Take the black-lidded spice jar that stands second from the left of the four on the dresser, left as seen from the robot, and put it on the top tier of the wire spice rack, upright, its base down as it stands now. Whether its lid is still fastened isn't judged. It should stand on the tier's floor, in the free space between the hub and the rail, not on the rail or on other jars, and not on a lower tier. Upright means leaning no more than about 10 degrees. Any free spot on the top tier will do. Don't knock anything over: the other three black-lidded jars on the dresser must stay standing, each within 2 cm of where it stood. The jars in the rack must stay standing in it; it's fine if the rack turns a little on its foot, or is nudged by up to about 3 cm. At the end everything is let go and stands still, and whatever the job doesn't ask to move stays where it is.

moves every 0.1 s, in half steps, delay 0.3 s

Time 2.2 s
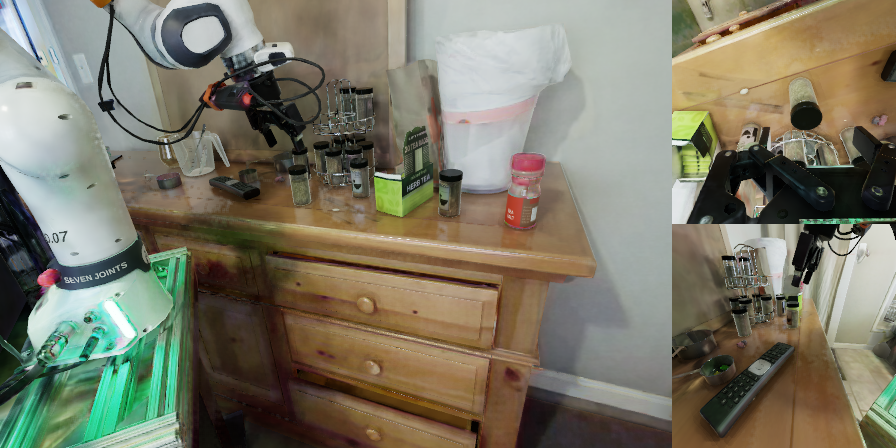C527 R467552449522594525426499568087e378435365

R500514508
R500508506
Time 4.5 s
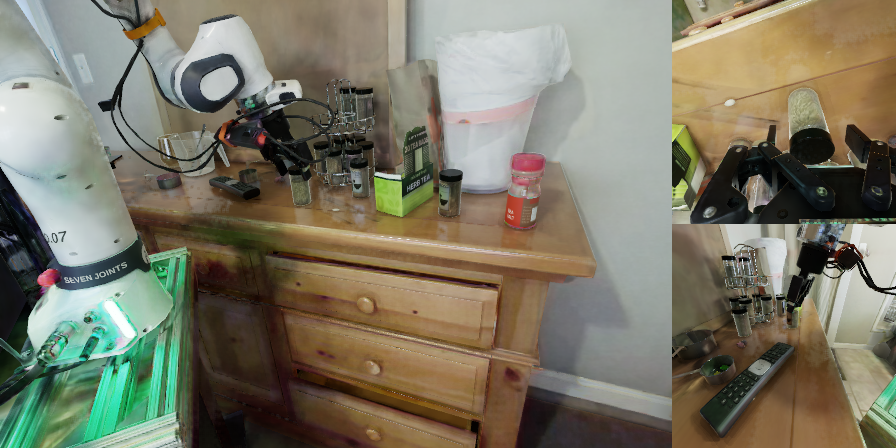C527 R470571453523594526424501565075e399432381

R512504513501504502460
R511500512501504502460
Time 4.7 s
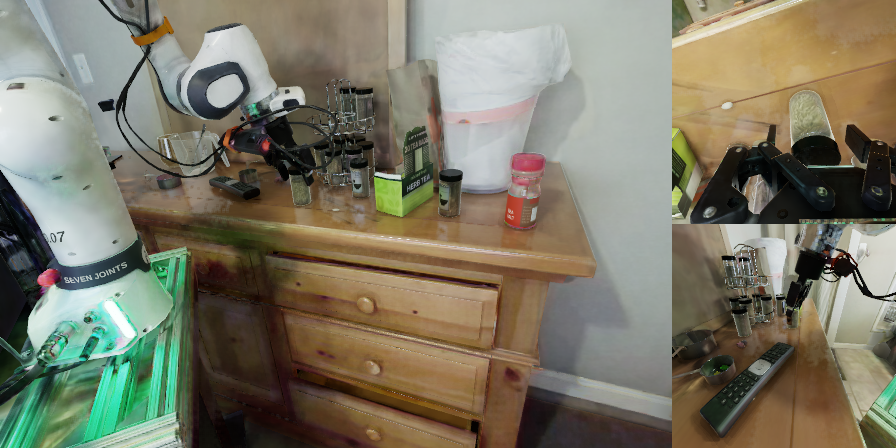C527 R471573454523594526424500565075e402432384

R511498510501504502460
R510498508501504502460
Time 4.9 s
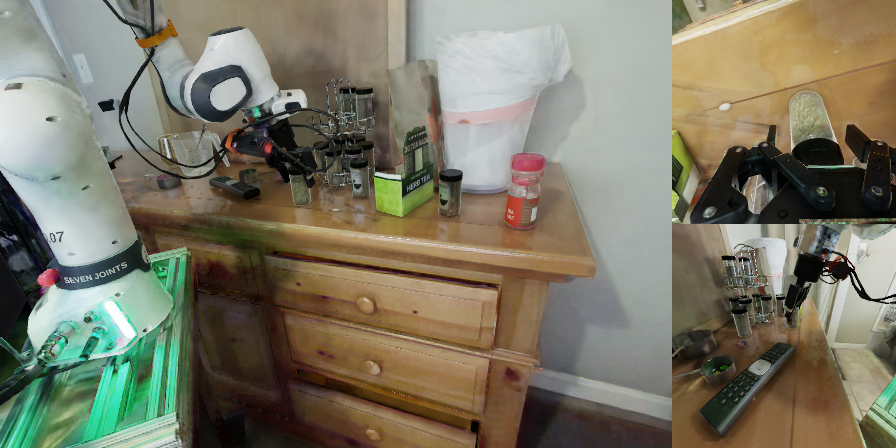C527 R471574455523594526424500565073e403433385

R508500506501502502460
R505502503498502501460
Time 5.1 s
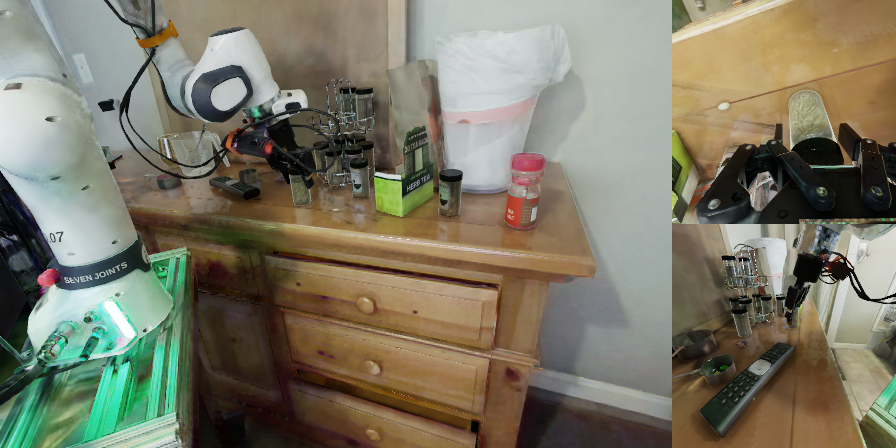C527 R471574455523594526424500566052e404433385

R504502499498502501460
R501502498498502501460
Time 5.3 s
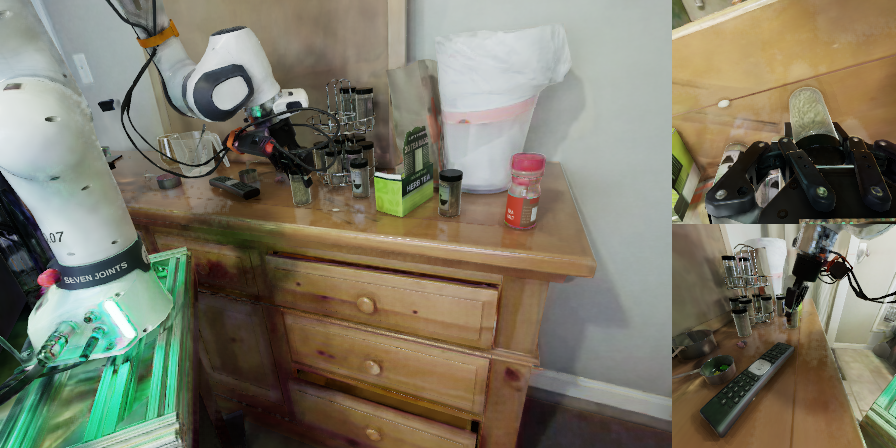C527 R472574456523594527425500566044e404433385

hold
R495502497
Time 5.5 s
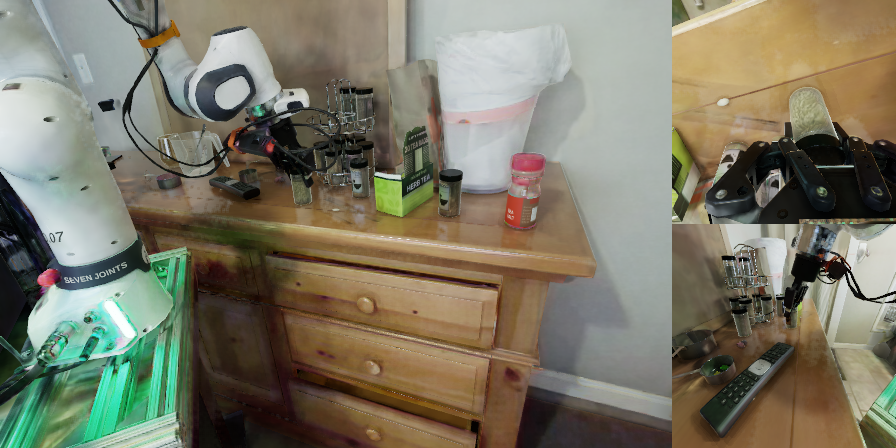C527 R472574456523594526425500566044e404433385

R495502497
R495502497
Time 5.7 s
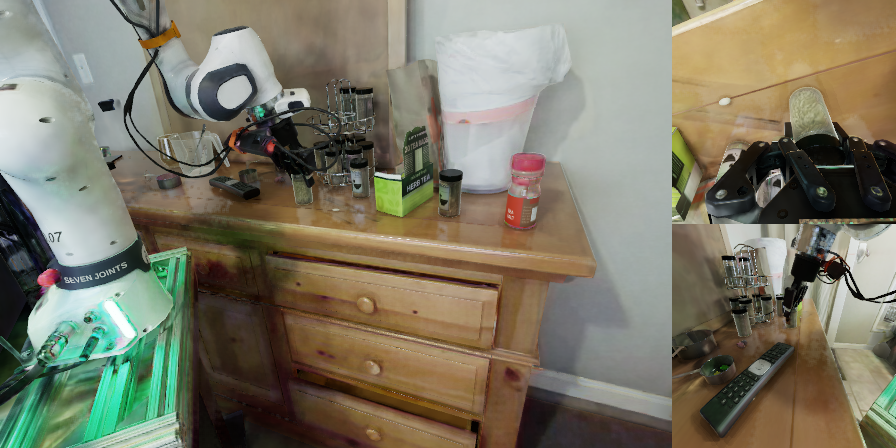C527 R473574456523594526426500567044e405433385

R495488497
R495476497
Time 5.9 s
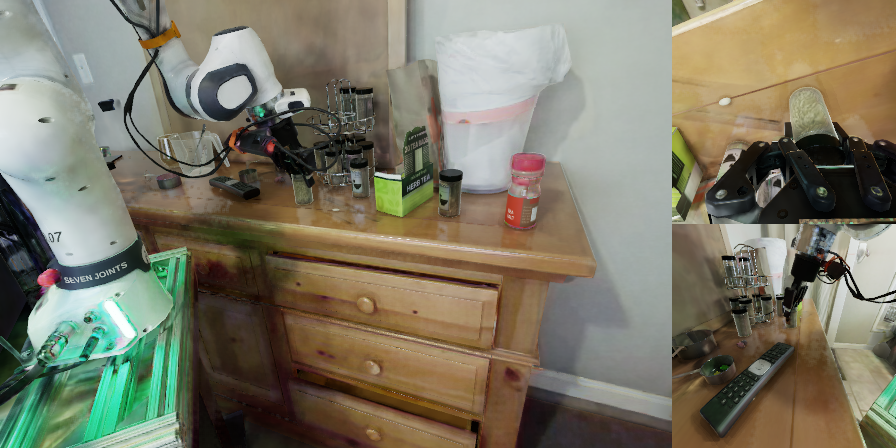C527 R473574456524594526426500567044e405433385

R498438499
R501400502
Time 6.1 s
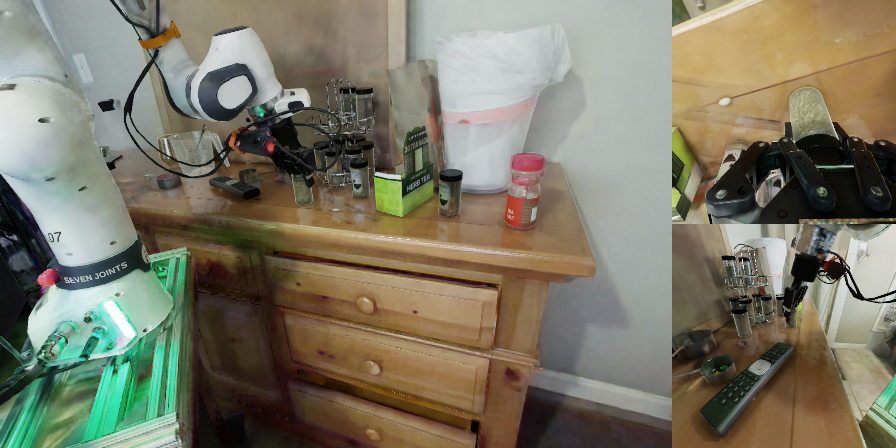C527 R473574456523594526426500567044e405433385

R506360507
R507334511505496497490
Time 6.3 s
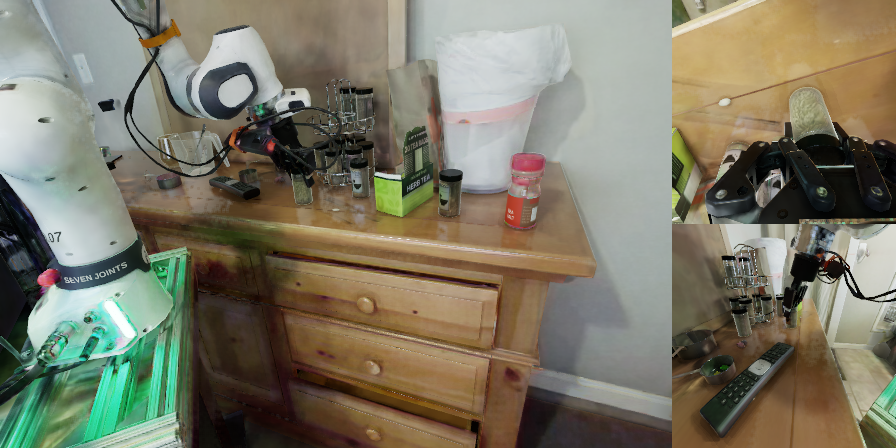C527 R472573456522594525426500567044e403433384

R505322511505496497490
R503320512505496497490
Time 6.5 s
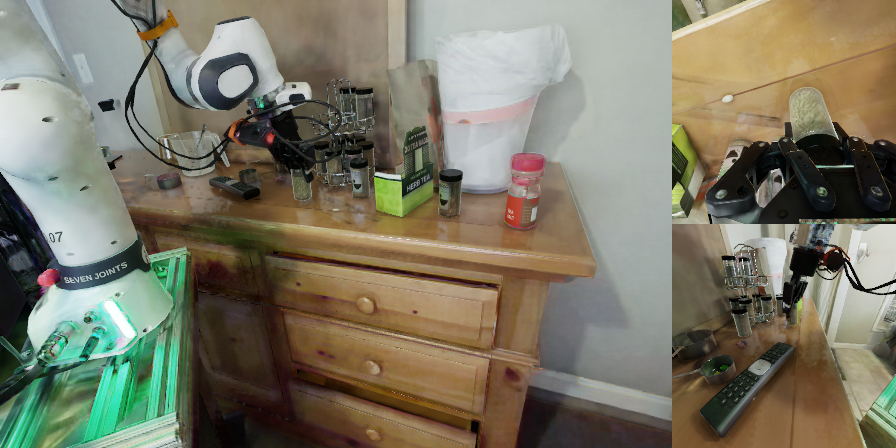C527 R473566456521595523427500568044e397432381

R506328521505496497490
R511336528506494498490
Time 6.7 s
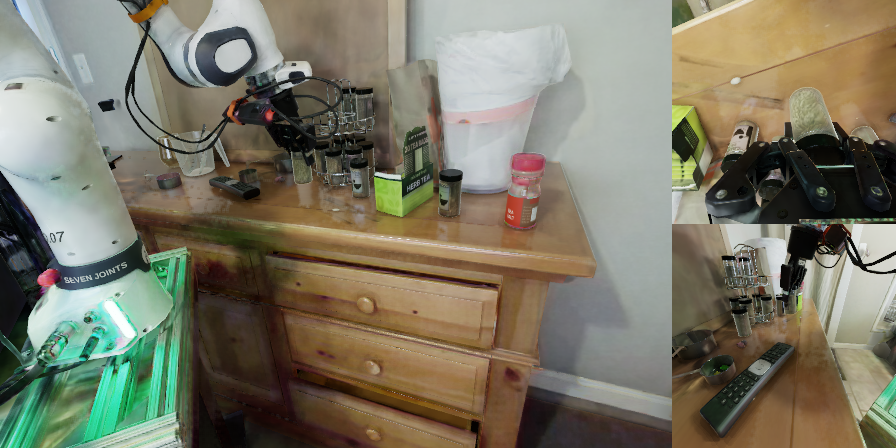C527 R475555457522595523427501568044e390432375

R533362554506494500490
R556388572504494501490
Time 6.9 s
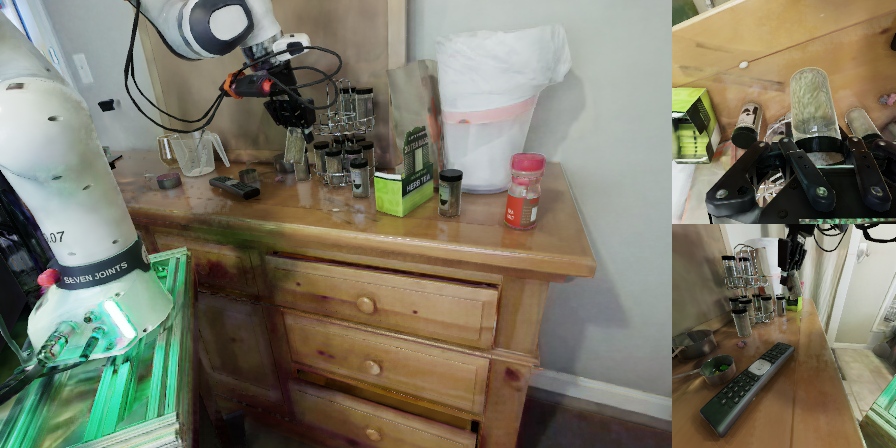C527 R476542458523595523427501568043e383433371

R566436578502496501490
R565476574
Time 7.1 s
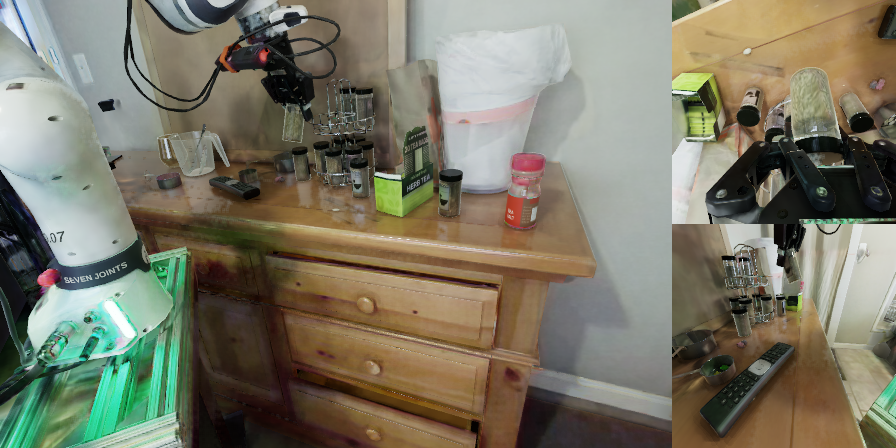C527 R477531461524594524427501568043e380434369

R557504568
R547514560
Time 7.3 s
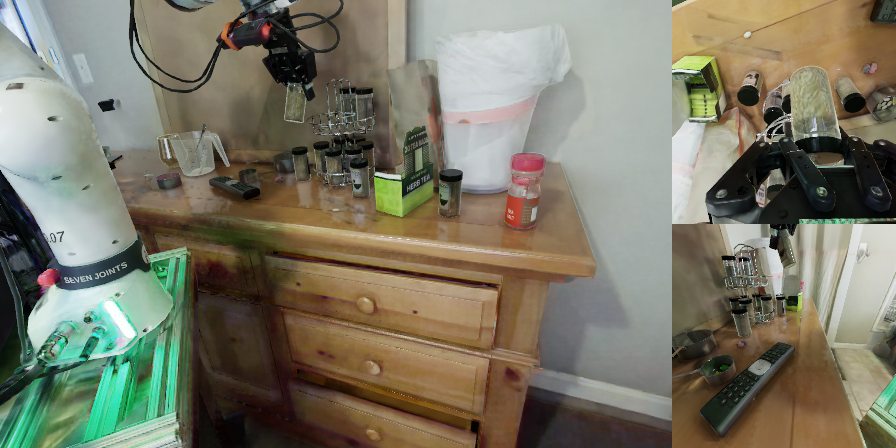C527 R481523465524594525426501567043e382434370

R536508552
R528502542
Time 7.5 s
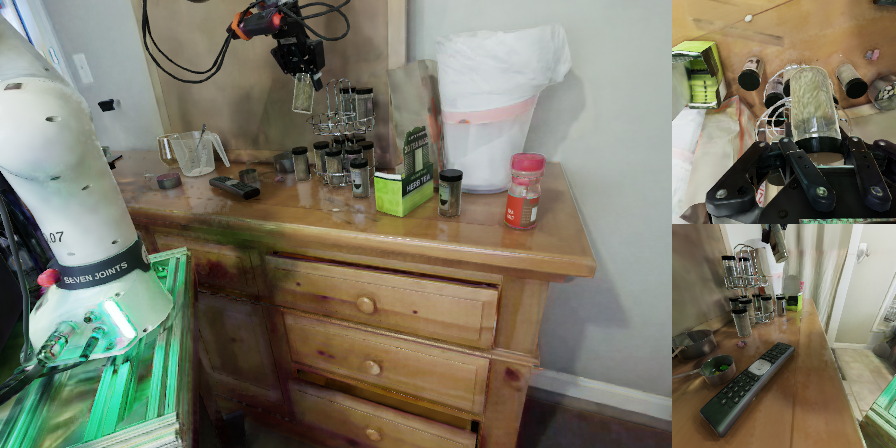C527 R485523469524594525426501567043e387433373

R519502532
R513504526
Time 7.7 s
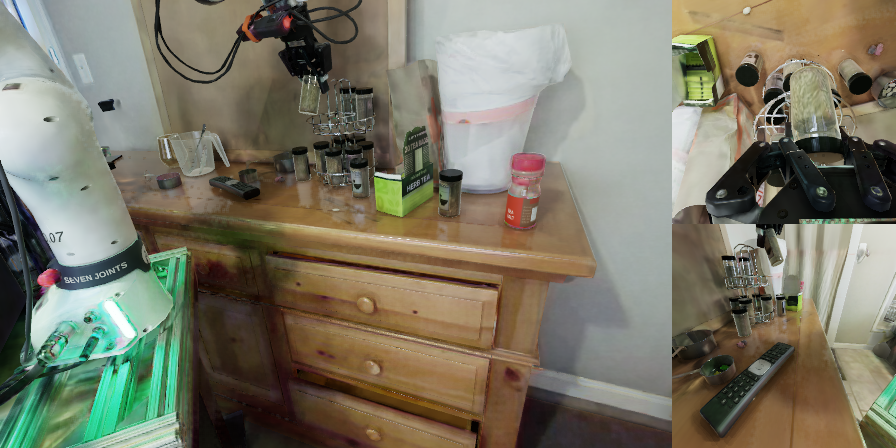C527 R488525472522595524426501567043e391432376

R509508520505498497490
R509510520505498497490
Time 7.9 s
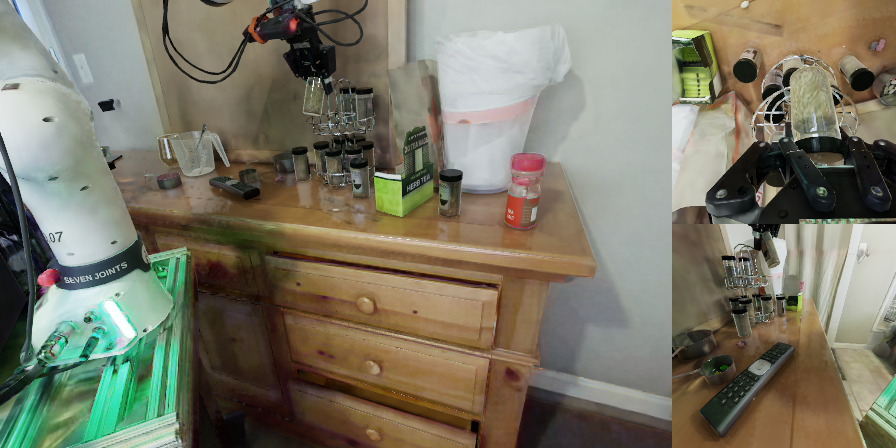C527 R489525474522595524426500567043e394432378

R511512518505498497490
R511512518505498497490
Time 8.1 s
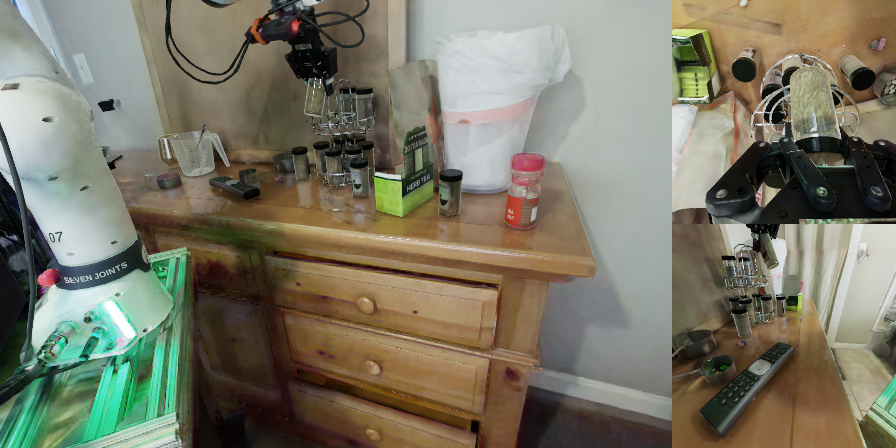C527 R489526474521595523426500567043e395432379

R508508516505498495490
R508502516507498494490
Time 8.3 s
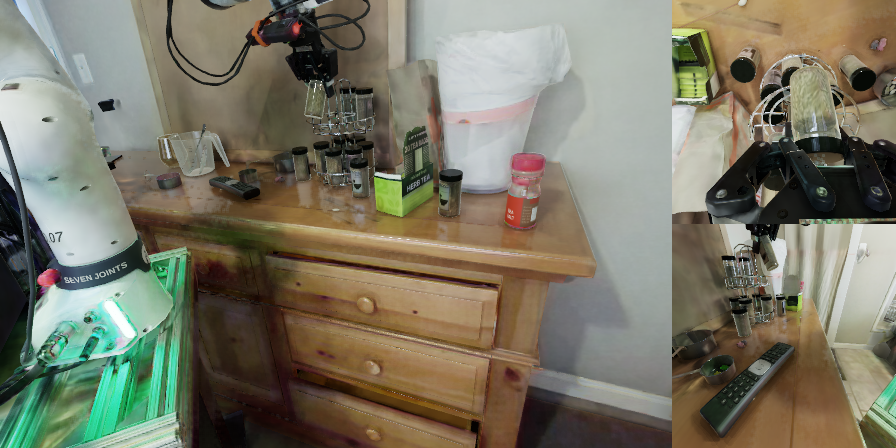C527 R489527474521595523426500567043e396432379

R506498515507498494490
R505496513507498494490
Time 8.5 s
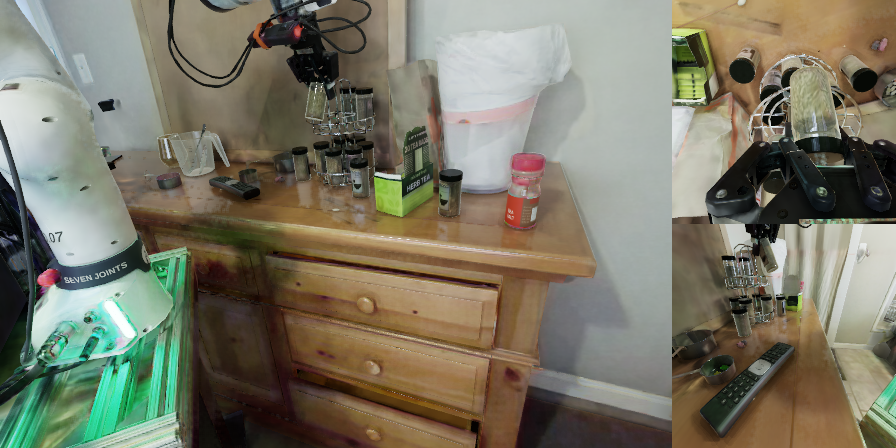C527 R490529475521595523426500567043e396432380

R503496512505498495490
R503496512505498497490
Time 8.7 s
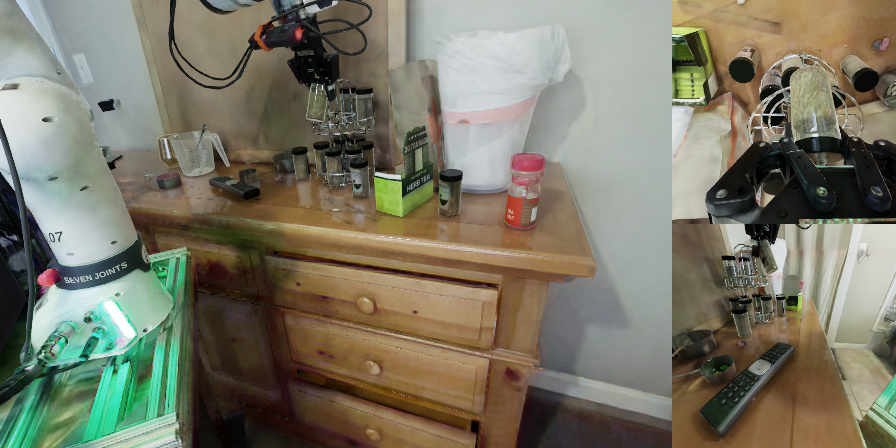C527 R490529475521595523426500567043e397432380

R502498508
R501500504
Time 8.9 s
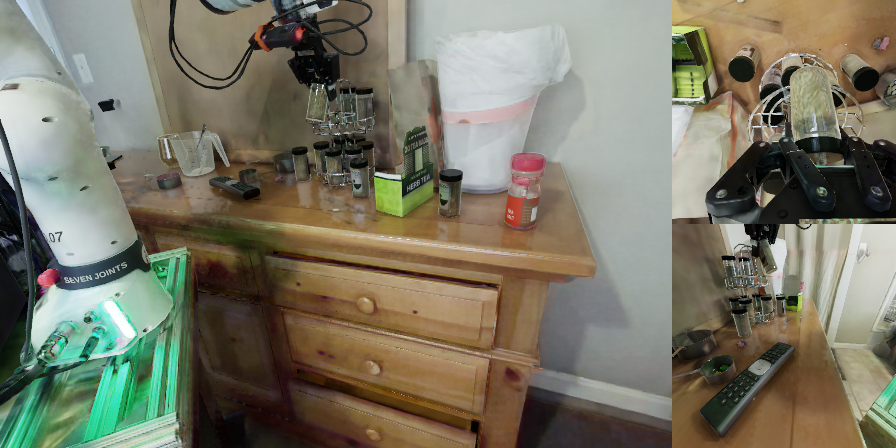C527 R490529476521595524426500567043e397432380

hold
hold
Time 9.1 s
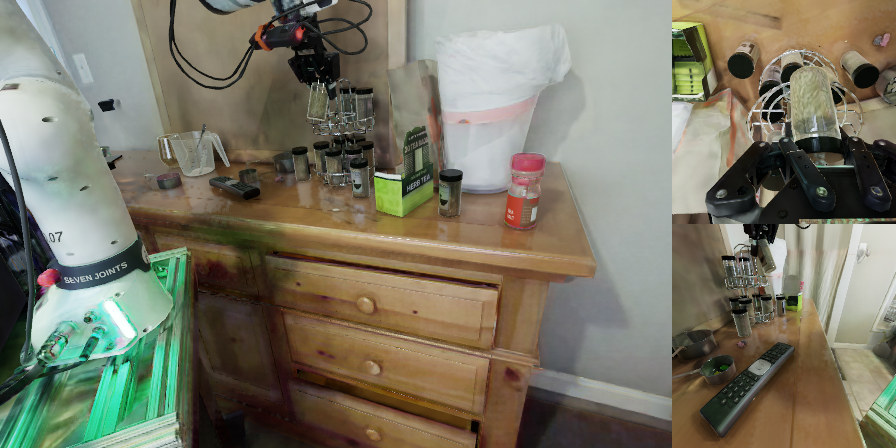C527 R491528476522594525425500567043e397432380

hold
hold
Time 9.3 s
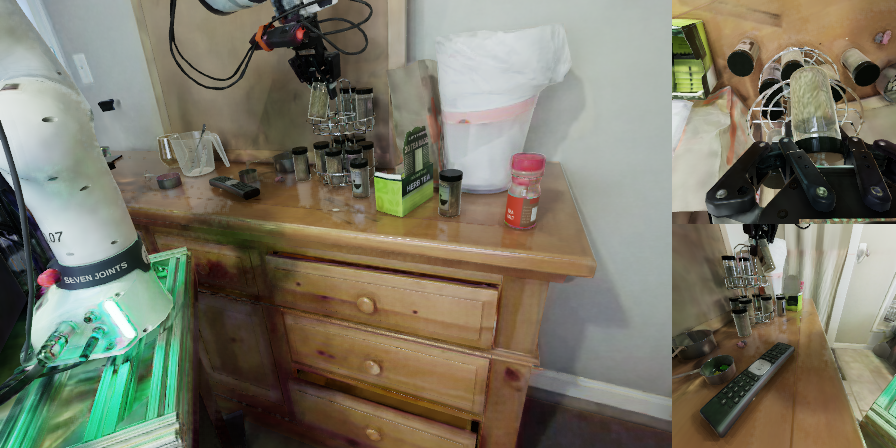C527 R491528476523594525425500567043e397432380

hold
hold
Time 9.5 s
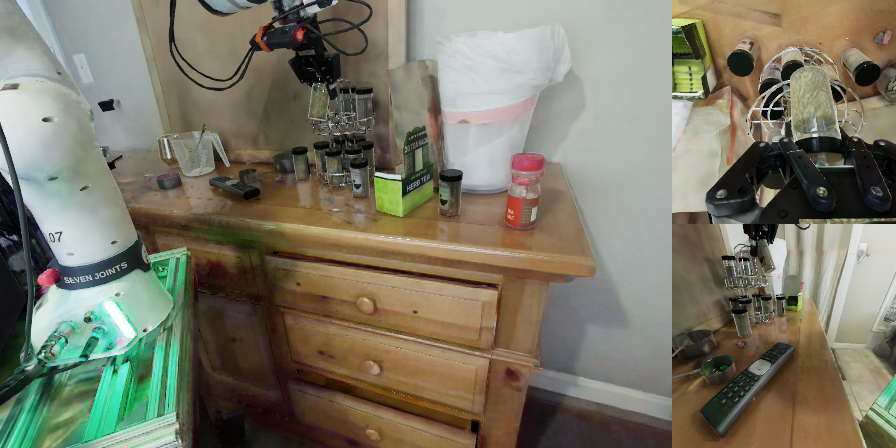C527 R491529476523594525425500567043e397432380

R499492502503500497490
R499484502505500497490
R499472504513502488490
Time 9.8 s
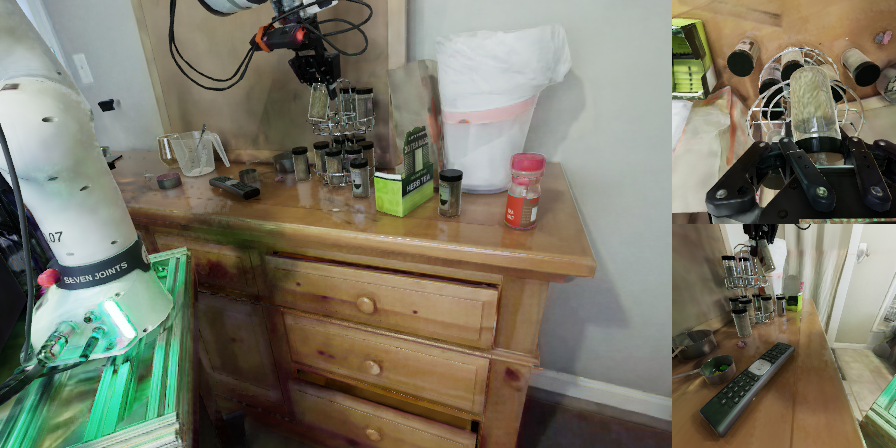C527 R491529476523594526425500566043e397432380

R499460504522502480490
R499462502528504472490
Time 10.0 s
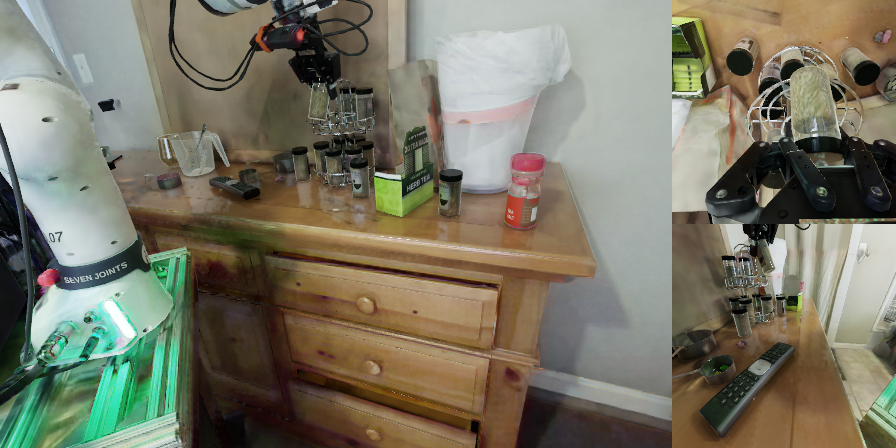C527 R491528477523594526425500566043e397432380

R496466499531504469490
R495486495526504474490
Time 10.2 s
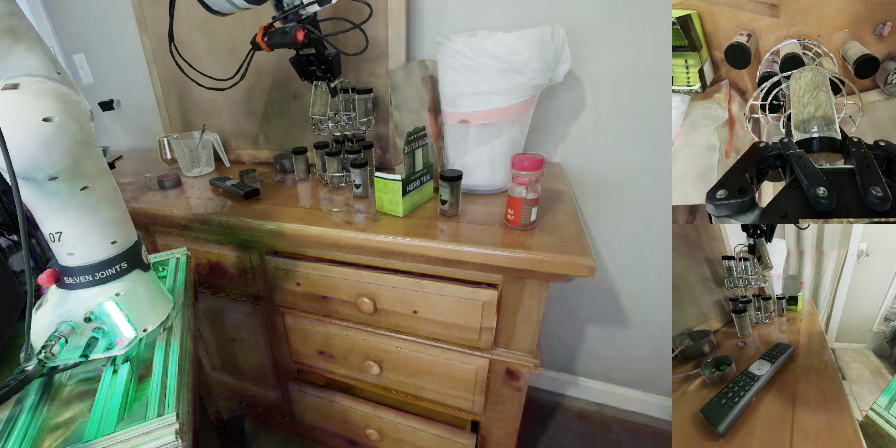C527 R492526479527591531426499567043e396432379

R494502493520504480490
R496512493514502484490
